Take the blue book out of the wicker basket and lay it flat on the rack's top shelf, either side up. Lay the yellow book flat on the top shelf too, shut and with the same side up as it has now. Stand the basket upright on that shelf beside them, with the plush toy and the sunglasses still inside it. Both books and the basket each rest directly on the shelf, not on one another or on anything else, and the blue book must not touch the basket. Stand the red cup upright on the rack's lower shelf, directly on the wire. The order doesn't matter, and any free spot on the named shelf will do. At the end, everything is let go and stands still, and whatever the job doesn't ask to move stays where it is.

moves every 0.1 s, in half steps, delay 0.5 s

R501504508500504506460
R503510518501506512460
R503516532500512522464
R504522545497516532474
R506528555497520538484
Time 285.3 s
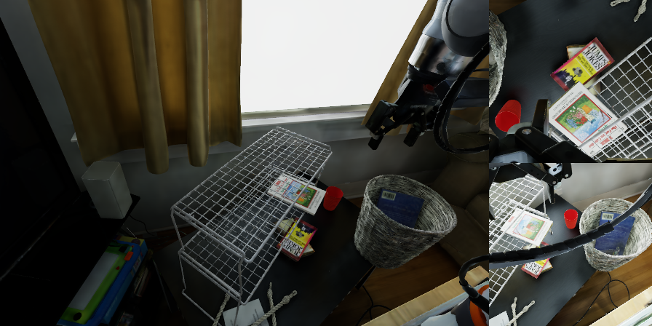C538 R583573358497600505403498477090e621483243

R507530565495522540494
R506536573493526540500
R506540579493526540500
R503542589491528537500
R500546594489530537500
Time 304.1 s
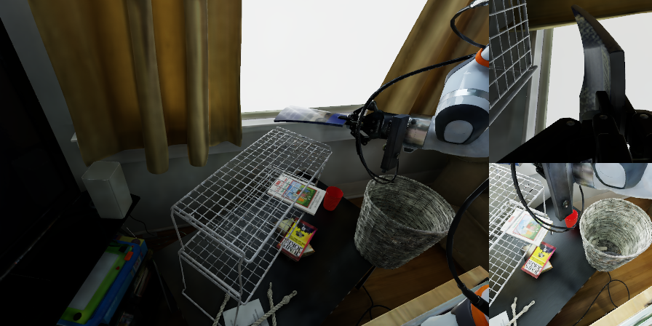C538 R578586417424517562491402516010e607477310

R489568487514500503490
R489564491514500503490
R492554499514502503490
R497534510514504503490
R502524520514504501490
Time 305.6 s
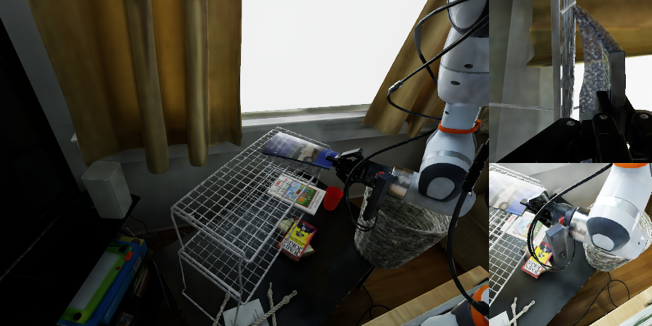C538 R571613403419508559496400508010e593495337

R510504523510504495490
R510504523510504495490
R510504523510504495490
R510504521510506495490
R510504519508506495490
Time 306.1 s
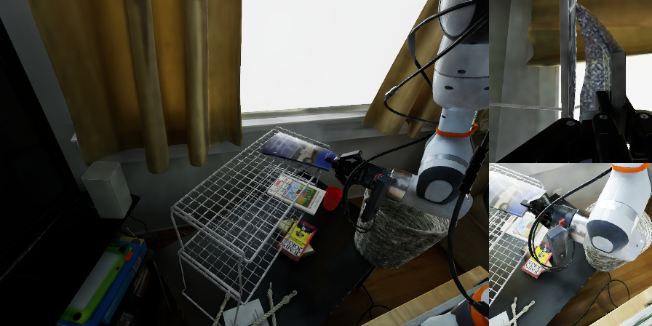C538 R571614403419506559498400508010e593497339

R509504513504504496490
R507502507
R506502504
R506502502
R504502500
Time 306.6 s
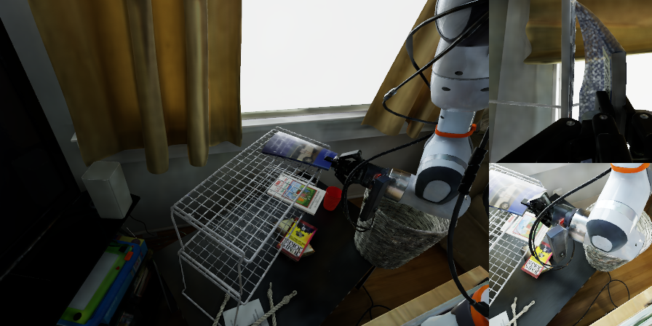C538 R571614405420505560497400504010e593498340

hold
hold
hold
hold
hold
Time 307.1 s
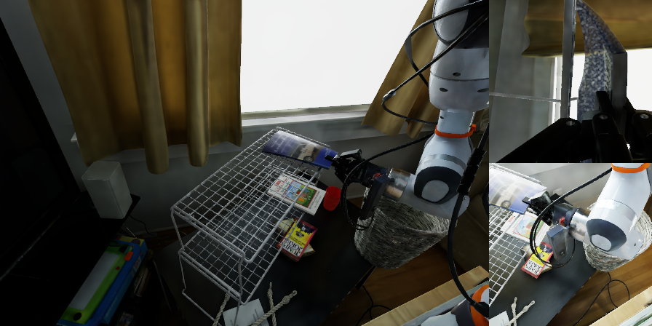C538 R572614406421505561496400503010e593499340

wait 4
R500502498500500500533
R500502498500500500533
R500502498500500500531
R496492500502500502521
R492488501502498502512
R492486501
R492486501
R492488499
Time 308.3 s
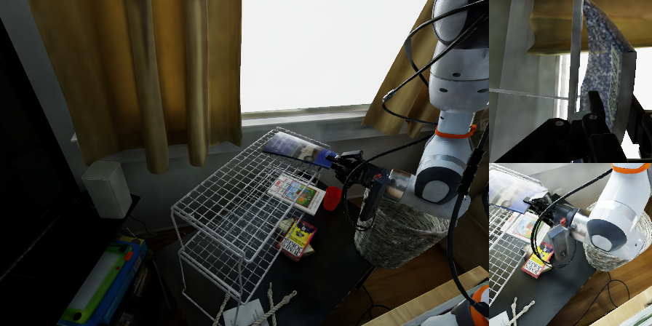C538 R573616406421507561494400504031e593499341

R492488499
R492488497
R494490498
R496494498
R500496496
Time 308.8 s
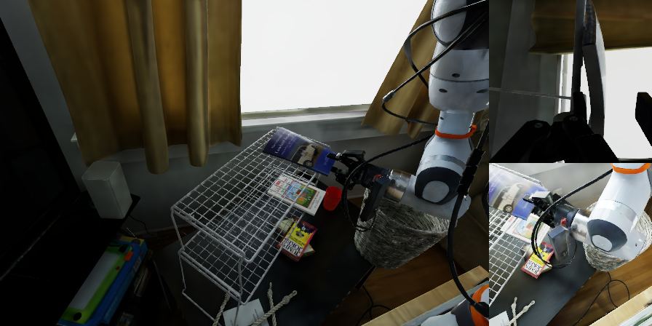C538 R573616406421507561494400504043e593499341

R500498496
R500498496
R500500496
R500500496
R500500496
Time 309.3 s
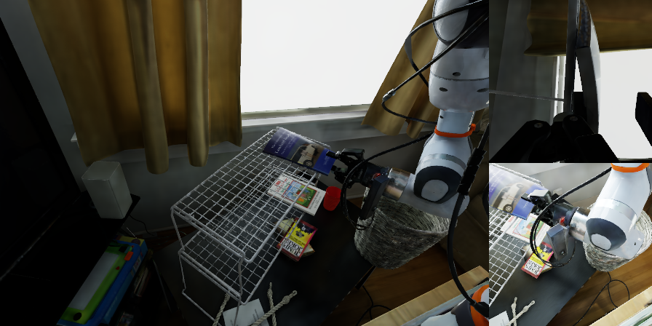C538 R572615406421506561495400503043e593498340

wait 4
R515498491
R526498482
R545496470
R559494461
R569498464498500494500
R573504472495498486500
R570510484492494477500
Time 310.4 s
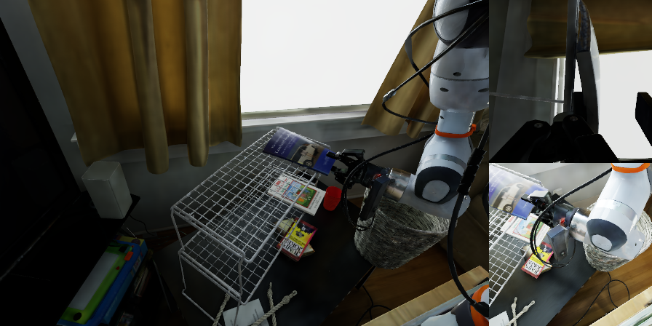C538 R573615405420506560495400503043e593498340

R567516495489490469500
R562522505483486460500
R559524517480484456500
R554524525476484454500
R552524530476484452500
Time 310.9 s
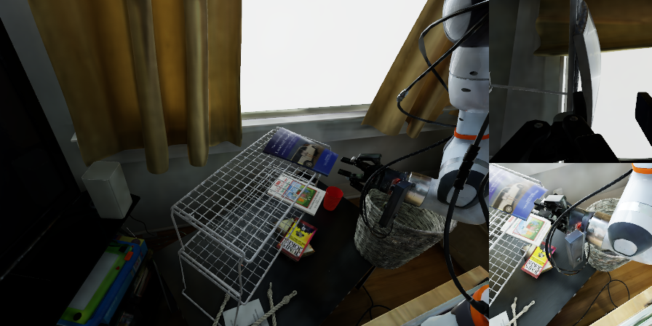C538 R584615398419511558492401507043e597496339

R550524532474484450500
R549524534474484450500
R549522534476486450500
R547520536476488450500
R545518534476488448500
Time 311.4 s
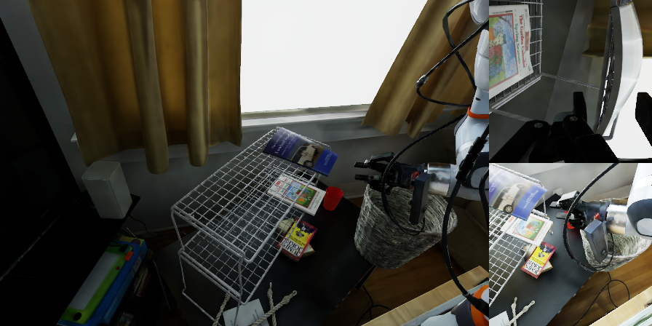C538 R596619397421537548467407517043e598491333

R543516534476488448500
R541514534478490446500
R539512533480490446500
R536514531480492446500
R534514529482492446500
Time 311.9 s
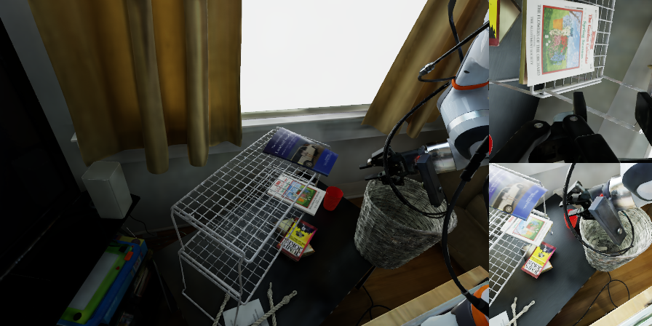C538 R604623400432566532440425527043e594487327

R534518525483492444500
R536522523483490442500
R537530519483490440500
R537534519485490439500
R537544517487492441500
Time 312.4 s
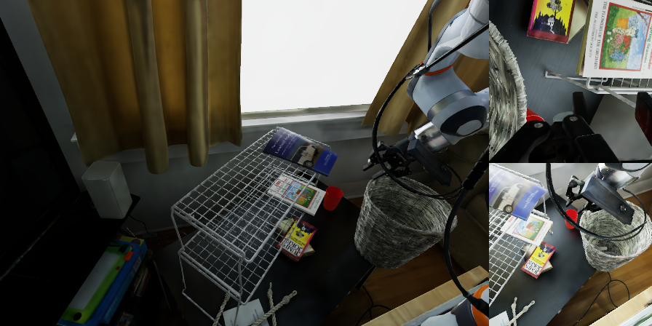C538 R610626402454587517419451531043e588486323

R535548517489492443500
R531540517492494455500
R527538518495494465500
R522534522496496474500
R520532522498496478500
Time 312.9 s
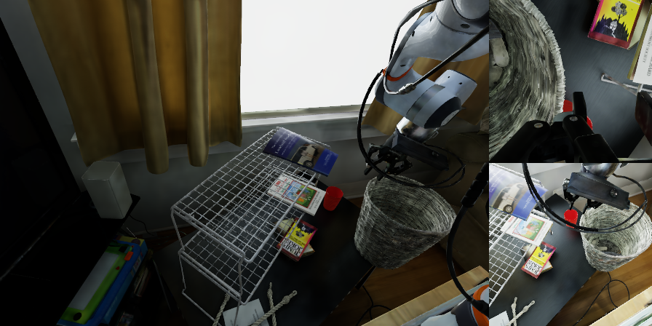C538 R614630401481598504406481530043e577490322

R514530523499496482500
R510530523501496484500
R508530523501496484500
R508530523501496486500
R506526523501498488500
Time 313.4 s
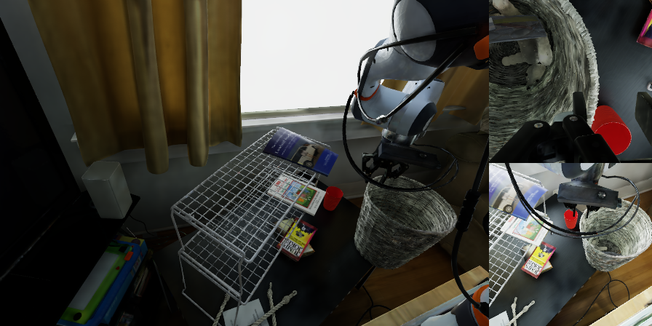C538 R618635400499600499404500528043e567497323

R506520523501498490500
R504516524501498492500
R504512524503498492500
R502512524502498494500
R502512524502498494500
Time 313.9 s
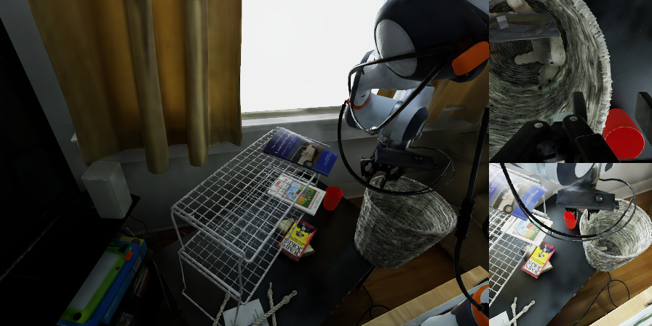C538 R619639400505600497404506527043e564501325

R502512520
R503510514
R503506506
R502502502
hold
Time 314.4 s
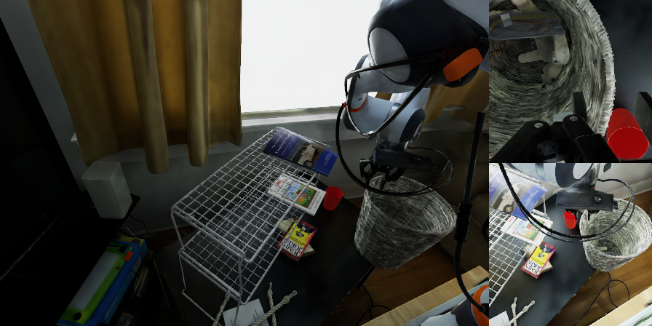C538 R619640401507600498404507526043e562502325

hold
R498496500
R498496500
R498496500
R496496500
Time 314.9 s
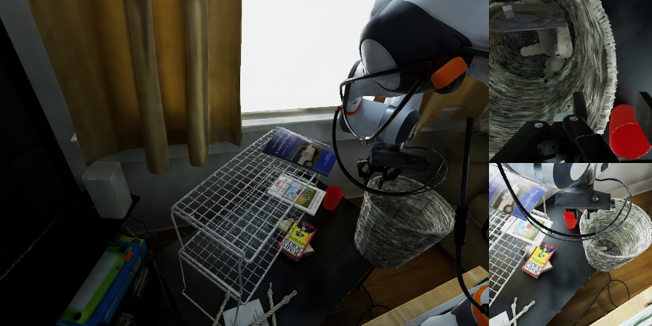C538 R620641403510600498404510526043e562505327

R496496500
R496496500
R496496500
R500524498
R502548496
R502556496
R506560498
R510556501
R512554503
R514550503
R514542501498496496500
R514538501498496496500
R512536501498494496500
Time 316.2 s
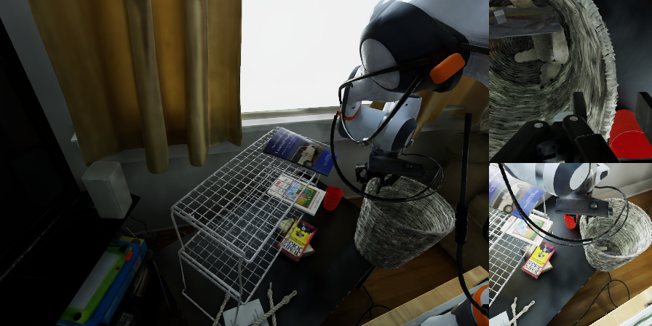C538 R619648402507600498404508528043e563506331

R512536499500494498500
R512536499
R514538497
R514532499
R512526499
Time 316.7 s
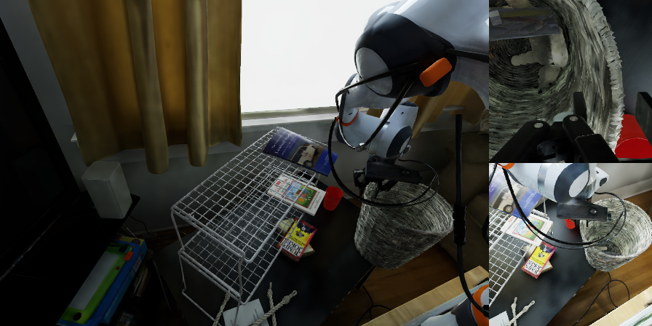C538 R620653402507600498404508528043e564509334

R512520499
R510518497
R510518497
R510518497
R510516497
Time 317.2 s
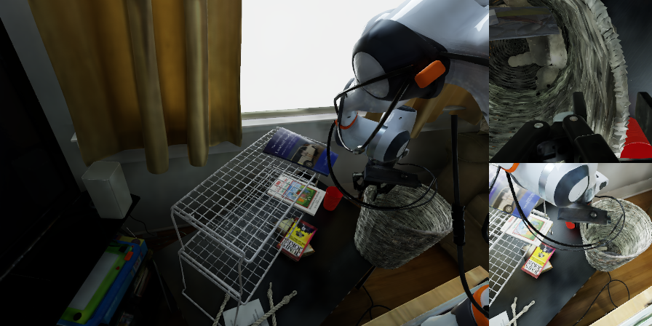C538 R620656403507600499404507528043e564511336

R508512499
R504508500
hold
hold
R498496500
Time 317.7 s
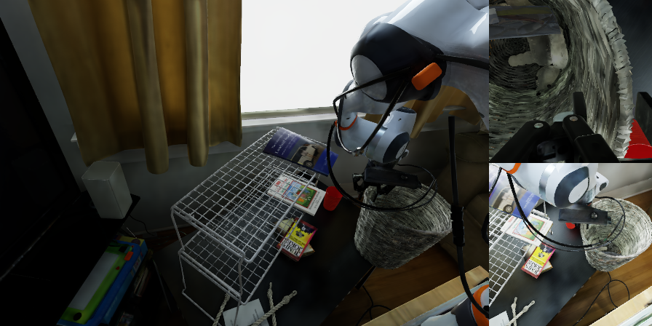C538 R621657402508600499404508526043e564512336

R498496500
R498496500
R498496498
R498496498
R498496498
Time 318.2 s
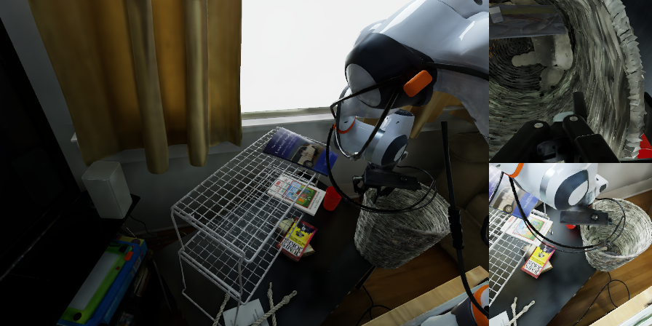C538 R622659402509600498404509526043e563514337

R498496498
R498496498
R498496498500502500460
R498496498500502500460
R498496498500502500461
R498496498500502500471
R498496498500502500481
R498498496498502500490
R493500493498500502491
R493500493498500502491
R493500493498500502491
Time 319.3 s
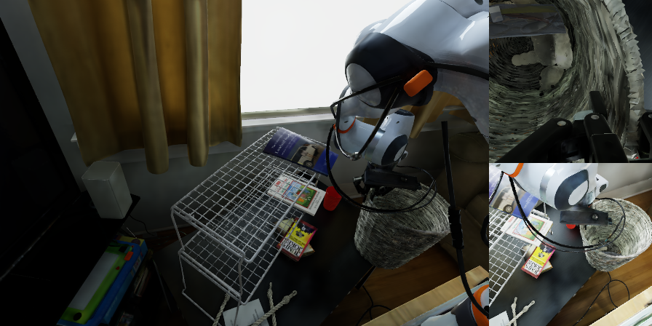C538 R622659403509600499404509526011e563514337

R493500493
R493502493
R493502493
R494502496
R494502496
R496502498
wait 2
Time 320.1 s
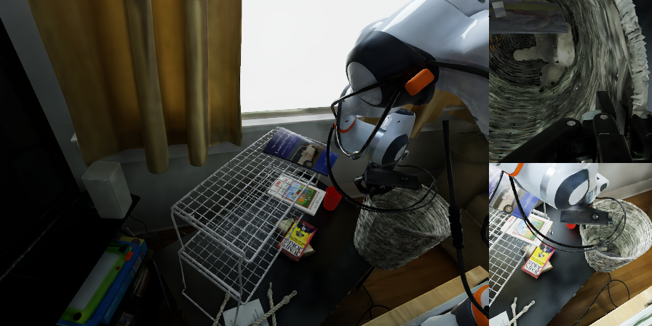C538 R622658403509600499404509526010e563514337

hold
hold
R500486500
R500472500
R504438502495500488491
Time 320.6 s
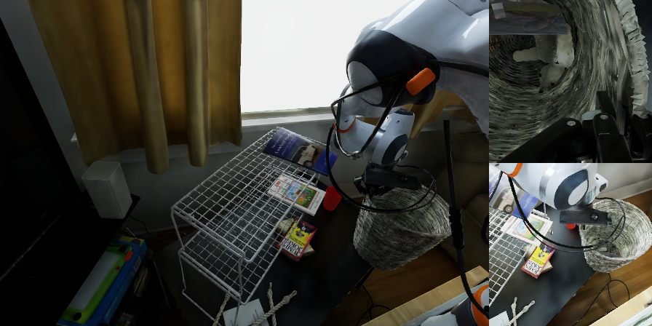C538 R621658402509600499404509526010e563513336

R510408505492500473491
R506382525496500472492
R501368542502498476492
R499362562505496484492
R500360574507494493492
R497356590506492497492
R491352604508492497492
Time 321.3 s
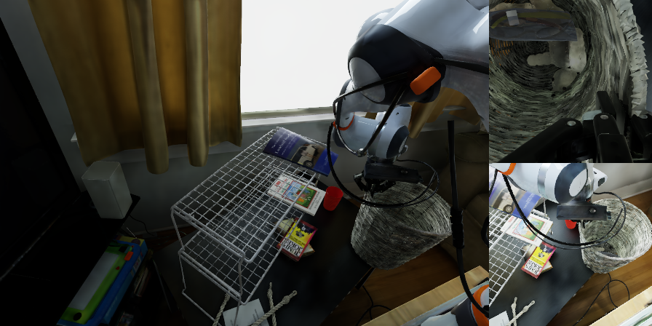C538 R620650401514599492405516526009e561510332

R495386586508492497492
R487384589508490495492
R482378591506490495492
R476360598507488493492
R481384585509488493492
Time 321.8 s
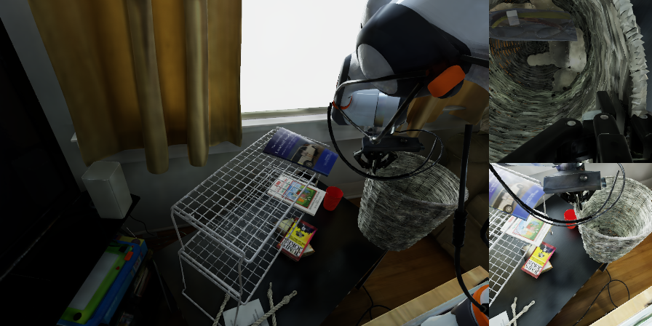C538 R618628409518598491405520523009e560503324

R477376586509488493492
R471368582507486493492
R465350587507484493492
R472378574509488493492
R468370572508486495492
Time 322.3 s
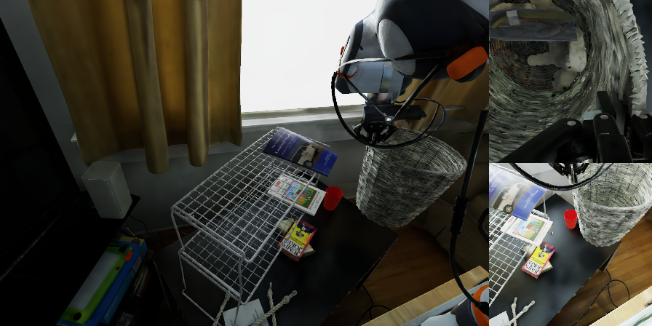C538 R614610421518598493404519519009e564498322

R465366565506486495492
R453350562507484493492
R443338563507482493492
R456372553507486493492
R448376542507486493492
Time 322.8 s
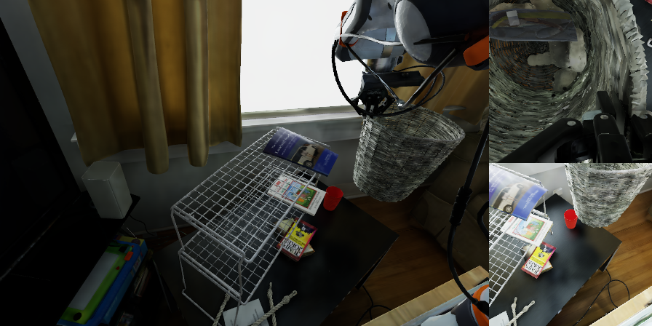C538 R609592430518598494403519514009e568495321

R443378535507486493492
R428372526507484493492
R412364521509482493492
R397368510509482493492
R386374499509480493492
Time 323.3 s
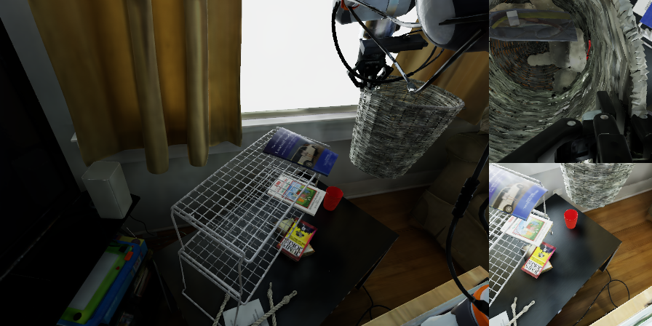C538 R601571435518598495402518507009e572491320

R386392491509482493492
R391408487509484493492
R401424486507486493492
R403434482507486493492
R401438480509486493492
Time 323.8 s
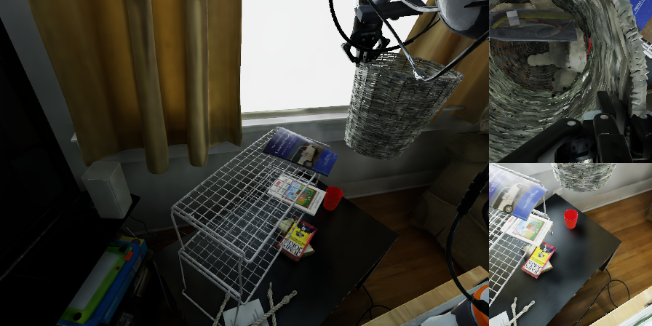C538 R589552434518598497402518500009e574489317

R396442475509486493492
R392444471508484495492
R390446467508484495492
R391448465508486495492
R414456477508488495492
